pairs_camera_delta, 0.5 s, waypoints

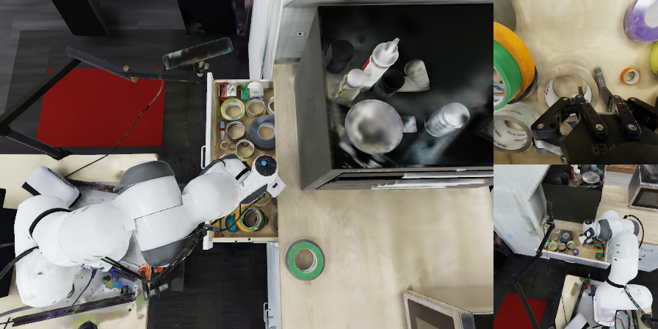R 58 81 1218, 0 23 97, 0 -97 23, 35. Camera 1091, 0 -22 -97

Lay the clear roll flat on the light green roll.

position x=+1 y=+1 z=+3 rotation rx=+0.0 ry=+0.1 rz=+0.0 grip=-35
